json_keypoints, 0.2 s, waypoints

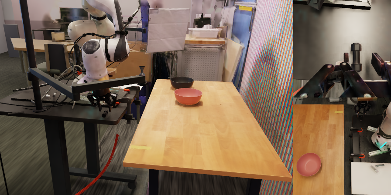R 144 -236 101, -4 40 -91, 99 11 1, 39. Camera 569 -1275 553, -20 92 -34, 98 21 0
{"arm": {"points": [149.1, -285.0, 210.8, 115.1, -239.8, 100.9, 173.8, -233.2, 101.4]}}

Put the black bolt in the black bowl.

{"arm": {"points": [146.6, -283.9, 191.5, 112.5, -238.7, 82.0, 168.5, -231.4, 82.2]}}
